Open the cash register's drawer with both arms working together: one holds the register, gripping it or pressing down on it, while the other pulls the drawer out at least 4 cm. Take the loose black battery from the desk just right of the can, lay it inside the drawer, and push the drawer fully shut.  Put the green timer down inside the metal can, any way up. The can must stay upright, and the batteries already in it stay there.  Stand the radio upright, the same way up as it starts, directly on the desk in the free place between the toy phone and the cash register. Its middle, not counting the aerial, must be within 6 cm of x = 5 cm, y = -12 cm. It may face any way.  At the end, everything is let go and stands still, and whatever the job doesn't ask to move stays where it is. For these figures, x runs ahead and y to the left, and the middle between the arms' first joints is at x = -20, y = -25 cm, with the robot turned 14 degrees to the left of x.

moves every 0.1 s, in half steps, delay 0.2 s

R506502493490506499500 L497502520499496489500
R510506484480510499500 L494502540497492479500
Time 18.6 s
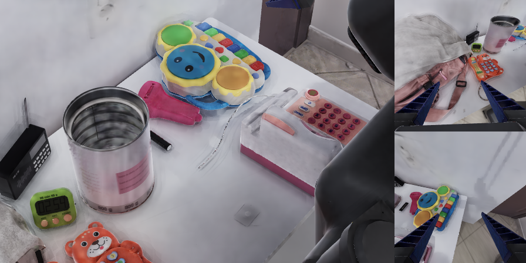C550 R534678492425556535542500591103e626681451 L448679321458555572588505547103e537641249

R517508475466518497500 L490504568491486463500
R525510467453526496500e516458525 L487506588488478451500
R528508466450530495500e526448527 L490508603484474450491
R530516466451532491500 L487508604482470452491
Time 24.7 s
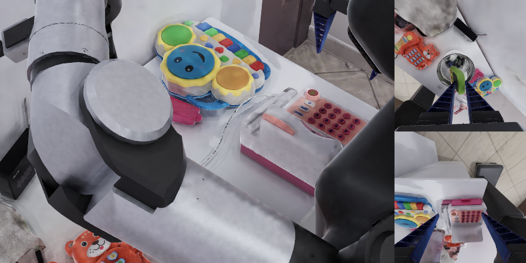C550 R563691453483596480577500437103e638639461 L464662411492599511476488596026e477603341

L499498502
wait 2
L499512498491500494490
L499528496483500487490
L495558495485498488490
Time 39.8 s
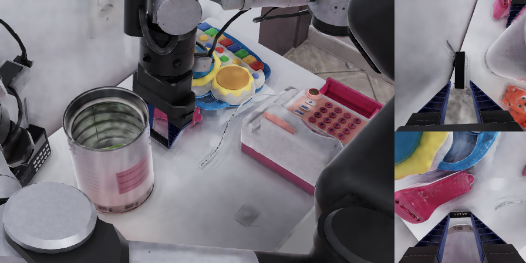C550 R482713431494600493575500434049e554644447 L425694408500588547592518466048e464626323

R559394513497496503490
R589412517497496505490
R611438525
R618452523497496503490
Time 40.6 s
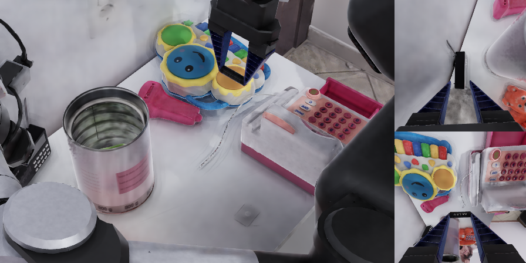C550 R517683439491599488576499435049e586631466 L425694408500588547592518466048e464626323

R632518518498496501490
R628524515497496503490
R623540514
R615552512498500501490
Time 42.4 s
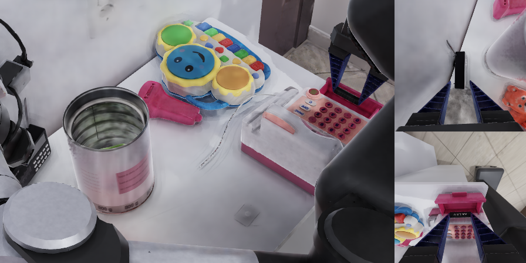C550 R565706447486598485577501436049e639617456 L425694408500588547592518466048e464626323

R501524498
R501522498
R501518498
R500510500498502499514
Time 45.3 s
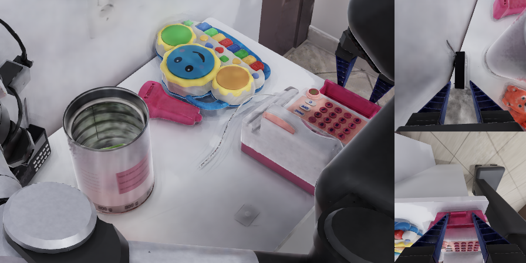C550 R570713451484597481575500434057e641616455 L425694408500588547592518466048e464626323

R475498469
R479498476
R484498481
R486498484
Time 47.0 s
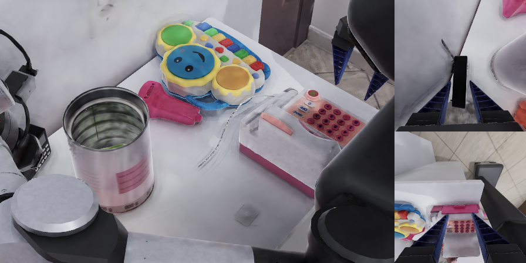C550 R567700447483597481576500435057e642613453 L425706414502588548594516468048e464633330

R499494504 L501506502500500500460
L502502501500500500467
L502502501498500499472
L502502501498500499472
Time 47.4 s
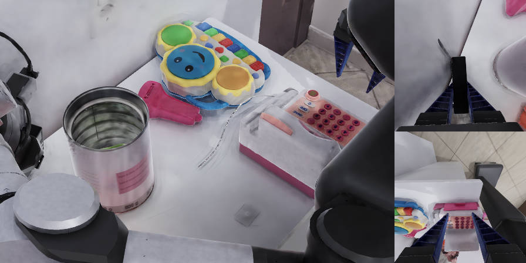C550 R567698448483597481576500435057e642612452 L425707415501587549594516469029e464634331

L502502501500500500472e498510499
Le499510498
hold
hold
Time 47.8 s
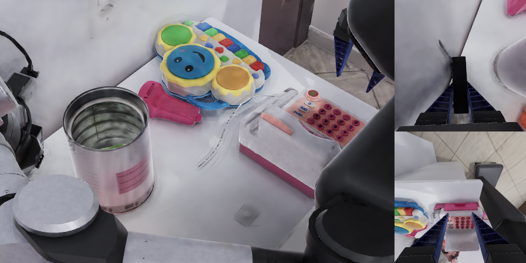C550 R567698448483597481576500435057e642612452 L425707415501587549594516469029e464634331

hold
L501480498
L501460498
L497440503504504499490
L499432504507506496490
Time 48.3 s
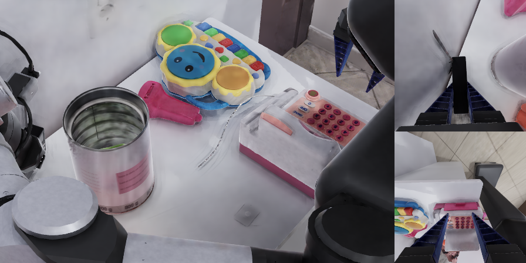C550 R567698448483597481576500435057e642612452 L426706414502588547594515469029e464634331

L499422498507504496490
L503414495507504496490
L515398490508506494490
L521386483510506494490
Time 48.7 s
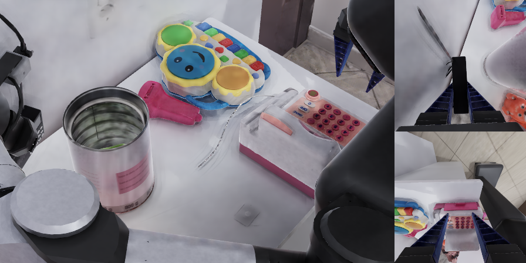C550 R567698448483597481576500435057e642612452 L427693413507586550593512465029e464629329

L533380478509506496490
L546384473507506496490
L565394474504504499490
L576404472e520444439
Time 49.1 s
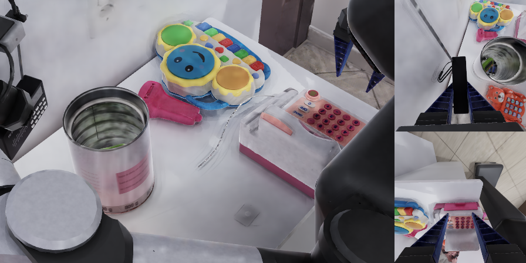C550 R567698448483597481576500435057e642612452 L434671408514584553592509462029e465621323

L599434478499502502490e523448438
L608458483497500503490
L620488484493502502490
L620504484493502504490
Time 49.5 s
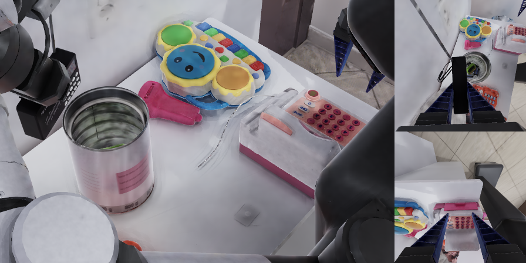C550 R567698448483597481576500435057e642612452 L451655403515584553592508462029e469611312

L617522479493506502490
L616530477494508500490
L607546477494508498490
L603558479496508499490
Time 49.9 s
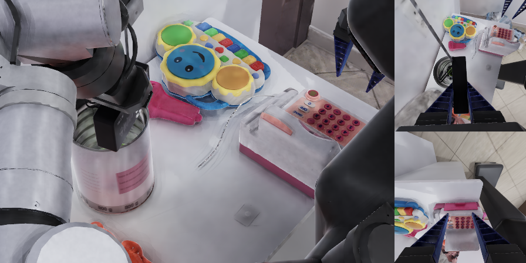C550 R567698448483597481576500435057e642612452 L479659398516587546592504461029e472608304

L588578482496508499490
L576590485496508499490
L561600489496506499490
L553606495498506499490
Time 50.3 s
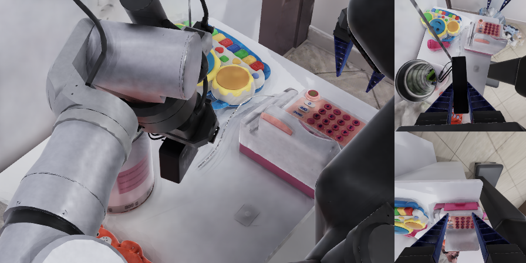C550 R567698448483597481576500435057e642612452 L496672395519588544590502457029e472609303

L536596495
L526582496499504498490e490510529
L512556501e494506523
L504536501
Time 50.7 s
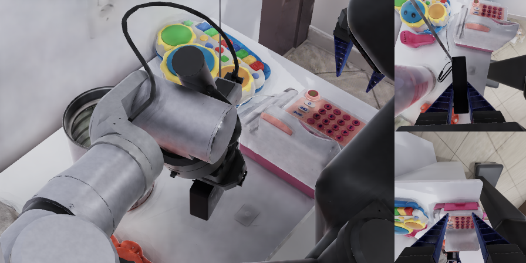C550 R567698448483597481576500435057e642612452 L505693393521589542589500455029e469612307

L501516504
L501504502
L500496506
L500496506
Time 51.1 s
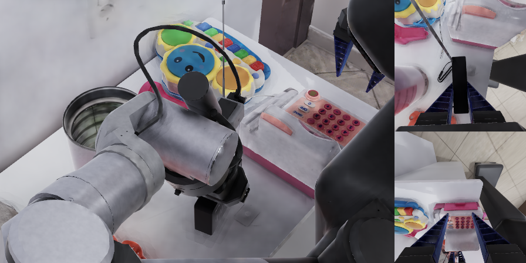C550 R567698448483597481576500435057e642612452 L506700393522589541589499454029e468613310

L498496506
L499496504
L499496504
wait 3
L500514500
L500528500
L503534495
L503528495
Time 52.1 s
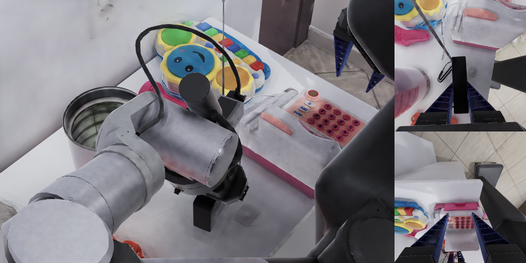C550 R567698448483597481576500435057e642612452 L506701394521588542589501454029e468614310

L503522497
L503518497
L503512497498502499524
L501506496498502499524
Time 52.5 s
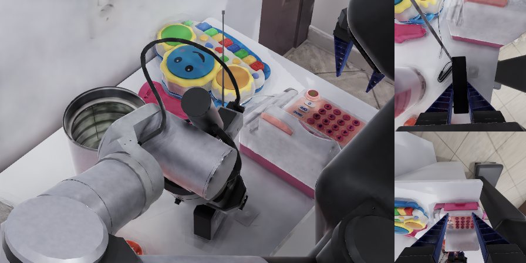C550 R567698448483597481576500435057e642612452 L506706394521588542589501454029e467616312

L501502498498500499519
hold
hold
hold
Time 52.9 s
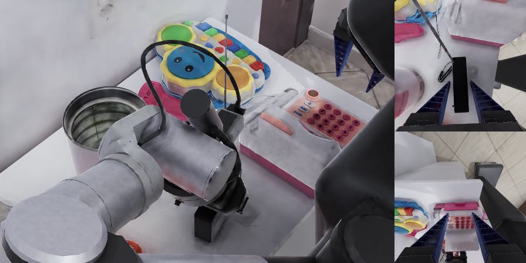C550 R567698448483597481576500435057e642612452 L506707394522588541588500453051e467616312

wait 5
L494482490
L490462483
L487440480
L488430476
L487426480
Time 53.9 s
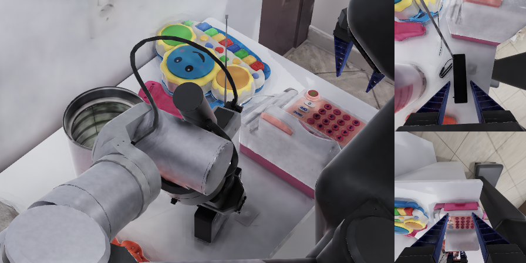C550 R567698448483597481576500435057e642612452 L505702391522589540589499453052e468614308

L488428484
L489444493
L493462496
L497482497
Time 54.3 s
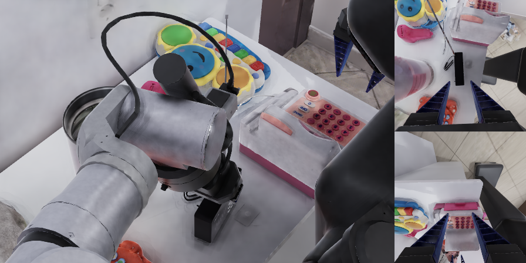C550 R567698448483597481576500435057e642612452 L503688386522589540588499453052e472611299

L498492501
L498498501
hold
hold
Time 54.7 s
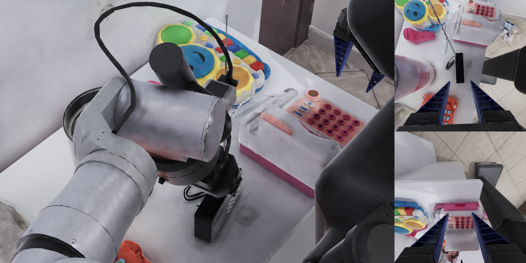C550 R567698448483597481576500435057e642612452 L502684386522589540588500453052e472610297

hold
hold
hold
hold
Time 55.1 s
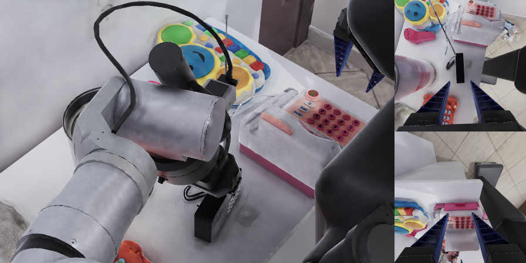C550 R567698448483597481576500435057e642612452 L502684386522589540588500453052e472610297

hold
hold
hold
hold
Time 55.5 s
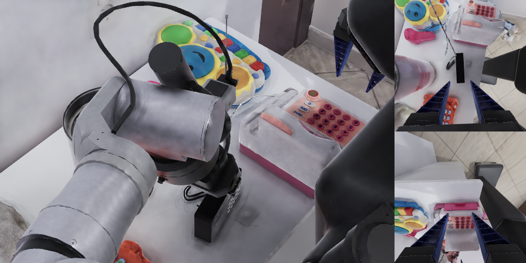C550 R567698448483597481576500435057e642612452 L502684386522589541588500453052e473610297

hold
hold
hold
hold
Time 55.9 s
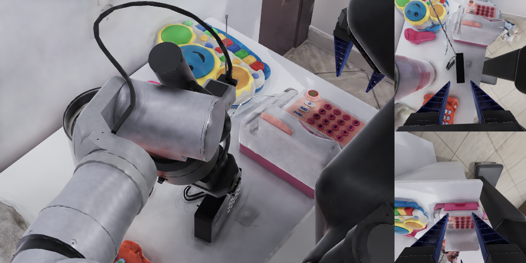C550 R567698448483597481576500435057e642612452 L502684386522589541588500453052e473610297

done
